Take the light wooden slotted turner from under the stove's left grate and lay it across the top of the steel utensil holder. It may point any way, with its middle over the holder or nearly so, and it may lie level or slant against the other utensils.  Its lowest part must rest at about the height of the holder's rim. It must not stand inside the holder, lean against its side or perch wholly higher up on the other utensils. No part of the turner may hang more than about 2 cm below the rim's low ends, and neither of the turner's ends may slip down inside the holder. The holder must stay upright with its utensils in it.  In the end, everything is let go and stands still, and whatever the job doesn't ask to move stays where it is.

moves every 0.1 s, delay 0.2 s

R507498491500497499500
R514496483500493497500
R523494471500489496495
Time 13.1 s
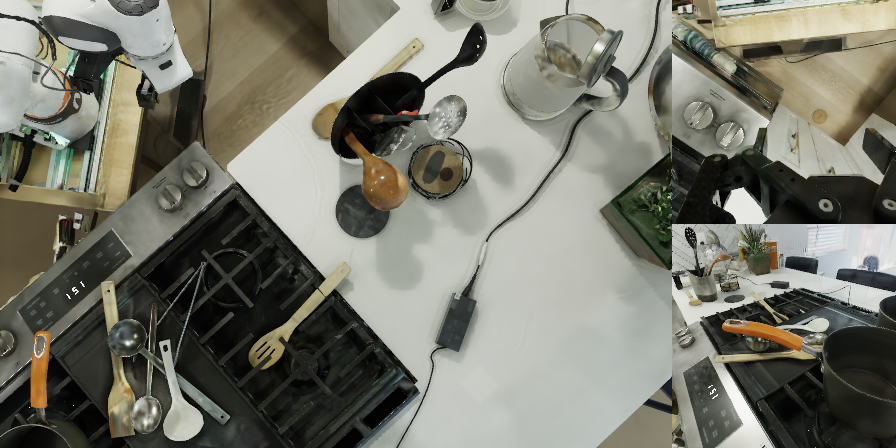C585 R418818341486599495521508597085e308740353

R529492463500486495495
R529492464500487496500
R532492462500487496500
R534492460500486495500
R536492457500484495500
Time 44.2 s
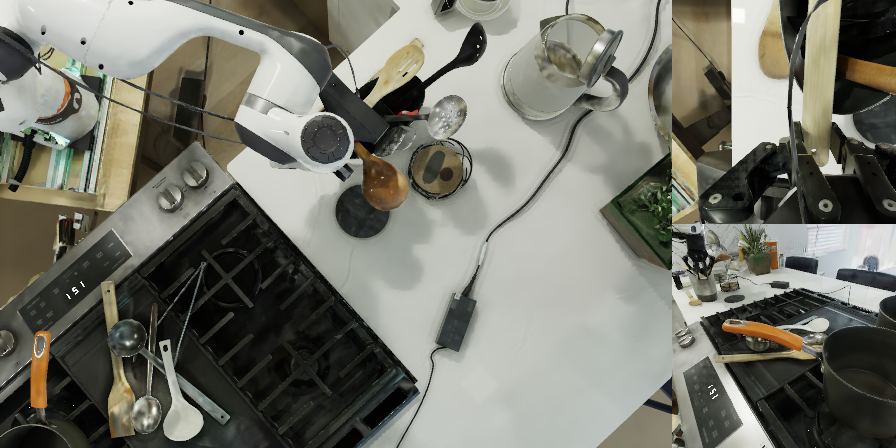C585 R492827308496599514573513432026e385741344

R499500500500500500521
R499500500500500500513
hold
hold
hold
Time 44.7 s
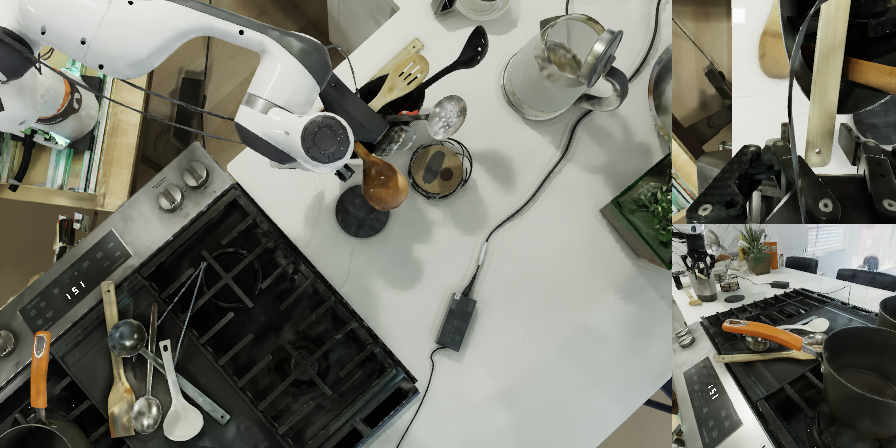C585 R492827308496599514573513432047e385741344

hold
hold
hold
hold
hold
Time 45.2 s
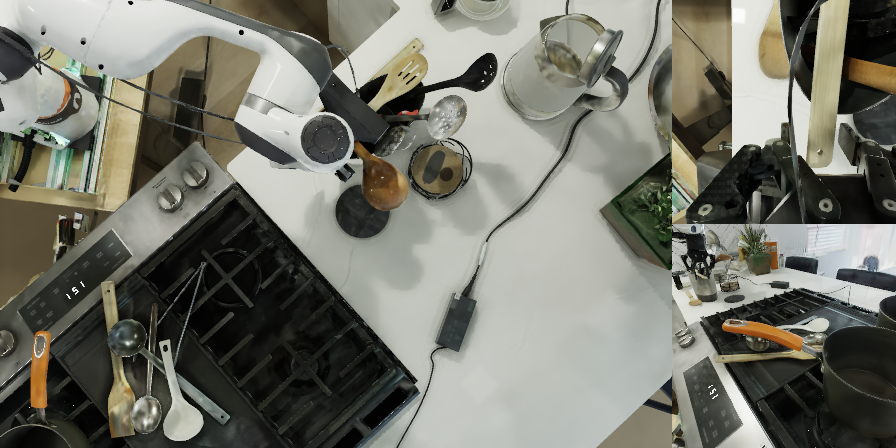C585 R492827308496599514573513432047e385741344

R499490501
R498480501
R493464502
R488452503
R471448508
R457449513
R446453519
R440458524
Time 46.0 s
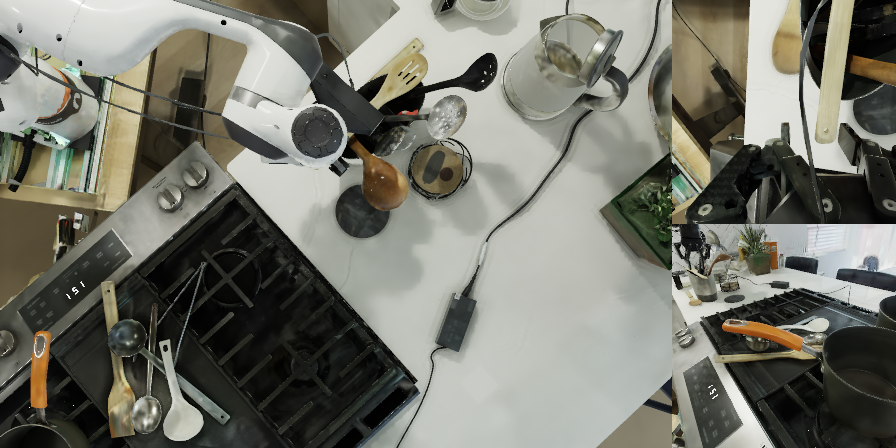C585 R488814309495599515574513434047e379739343

R444463525
R451466523
R468480517
R482493511
R492503507
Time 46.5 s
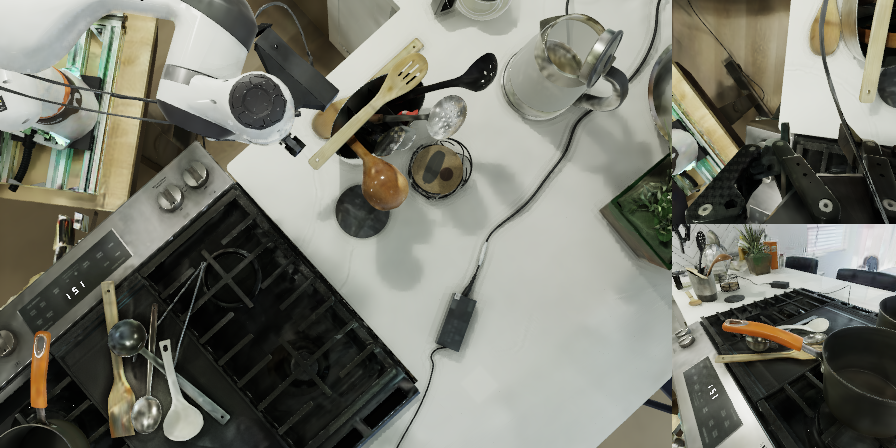C585 R471796315495599515574513434047e360733339

R497508505498503501500
R500508504498503501500
R501506503
R503502501
R503500499
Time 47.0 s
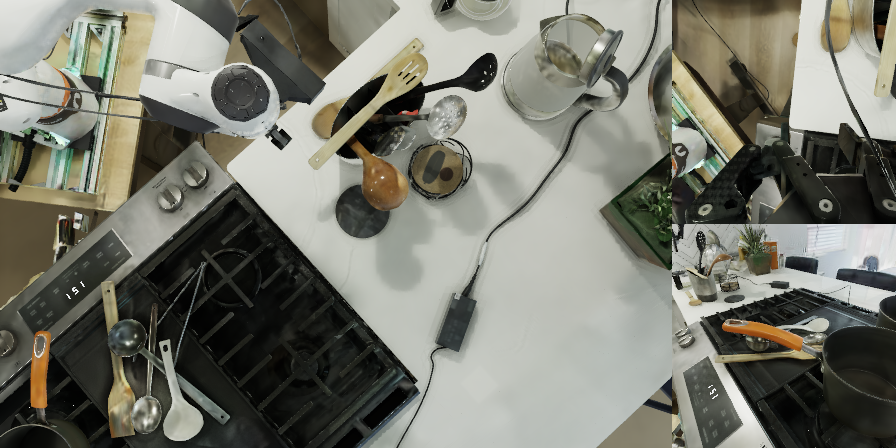C585 R467795317494599515573514433047e354732337

R502498498
R501498499
hold
hold
hold
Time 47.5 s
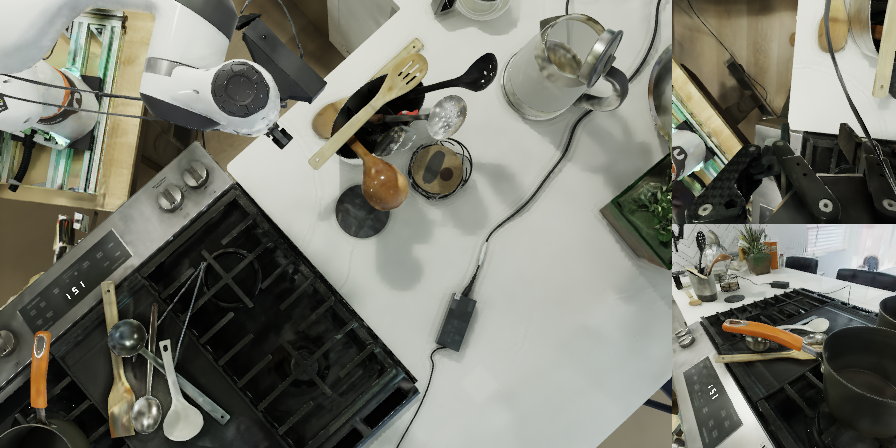C585 R467795317496599514572513432047e354732337

hold
hold
hold
hold
hold
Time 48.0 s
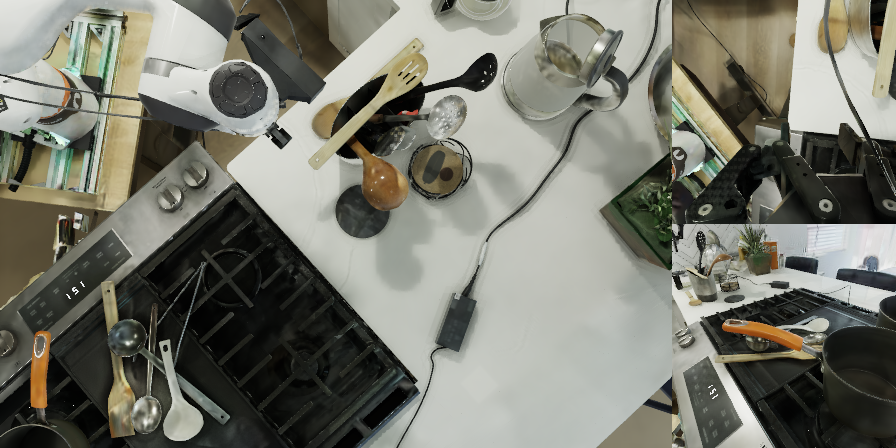C585 R467795317496599514572513432047e354732337

hold
hold
hold
hold
hold
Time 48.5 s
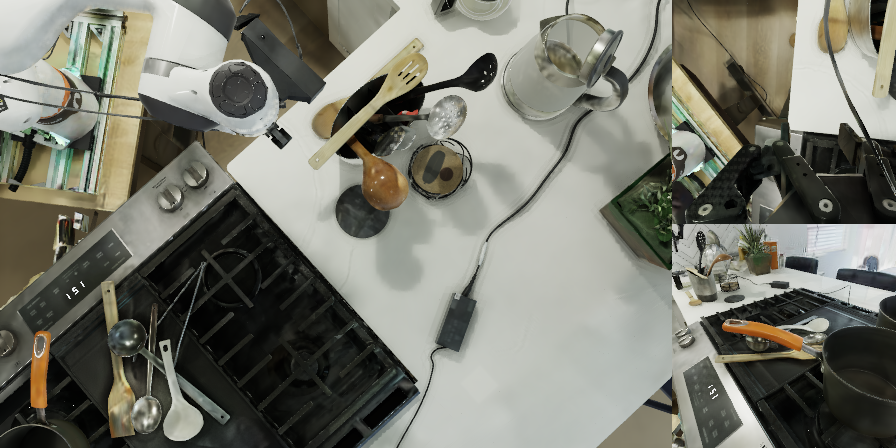C585 R467795317496599514572513432047e354732337

hold
hold
hold
hold
hold
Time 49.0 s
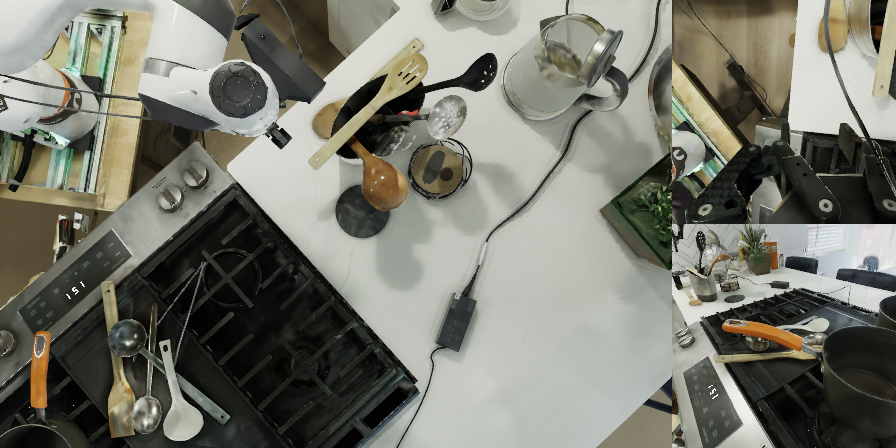C585 R467795317496599514572513432047e354732337

done
